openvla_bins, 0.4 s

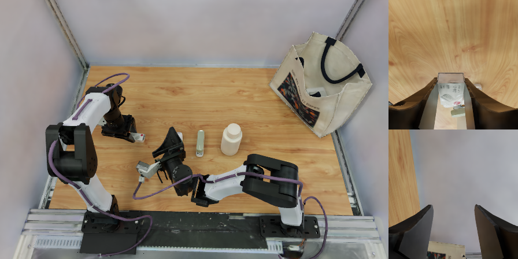R -78 22 881, -44 -78 45, 1 -50 -86, 55. L -239 26 1000, 2 51 86, 14 -85 50, 30. Camera 970, -1 -50 -86

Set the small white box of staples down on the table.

158 118 112 129 130 133 156 105 134 148 129 124 120 78
